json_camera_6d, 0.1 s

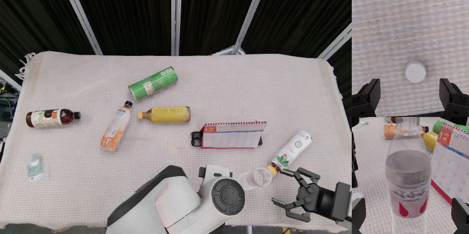R 312 210 681, -84 -24 49, 43 -84 34, 85. L 97 275 738, -2 37 93, 98 17 -5, 59. Camera 867, 1 -36 -93
{"right": {"position": [0.312, 0.210, 0.681], "rotation": [-0.328, -0.493, -0.806, 0.431, -0.837, 0.337], "gripper": 0.085}, "left": {"position": [0.097, 0.275, 0.738], "rotation": [0.173, -0.914, 0.368, 0.985, 0.167, -0.048], "gripper": 0.059}}

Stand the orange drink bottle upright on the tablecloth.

{"right": {"position": [0.312, 0.210, 0.681], "rotation": [-0.329, -0.492, -0.806, 0.429, -0.838, 0.336], "gripper": 0.085}, "left": {"position": [0.068, 0.237, 0.744], "rotation": [0.190, -0.896, 0.401, 0.981, 0.185, -0.052], "gripper": 0.085}}
